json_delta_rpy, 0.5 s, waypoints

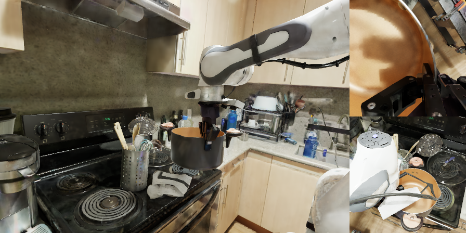R 367 -142 295, -4 -1 -100, -76 64 3, 4. Camera 95 453 515, 57 -80 -18, -80 -59 7

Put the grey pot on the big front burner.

{"arm": {"position": {"x": 30.6, "y": 210.7, "z": 1.8}, "rotation": {"roll": 0.6, "pitch": -2.2, "yaw": -11.7}, "grip": 0.00}}
